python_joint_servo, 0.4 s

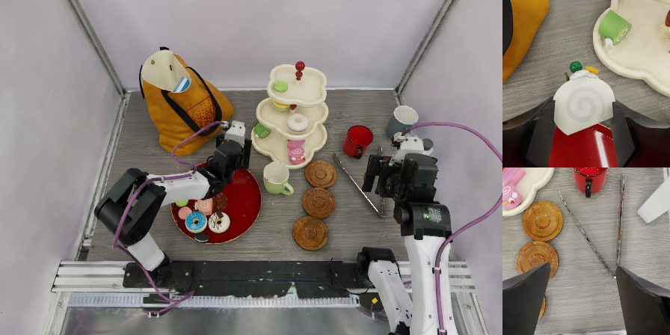R joints -5 37 51 -49 0 0, 213 -320 233, 82 -7 -57, -8 -100 0, 71. L joints -40 96 46 25 -25 -10, 383 77 110, 90 -19 -39, -22 -98 -2, 54. Camera -176 13 961, 50 2 -87, 1 -100 -2
right.servo_j([-0.094, 0.647, 0.886, -0.851, 0.000, 0.005])
right.gripper.move(0.071)
left.servo_j([-0.690, 1.670, 0.795, 0.430, -0.441, -0.171])
left.gripper.move(0.054)

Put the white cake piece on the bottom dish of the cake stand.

right.gripper.move(0.072)
left.servo_j([-0.600, 1.919, 0.968, 0.598, 0.155, 0.076])
left.gripper.move(0.036)
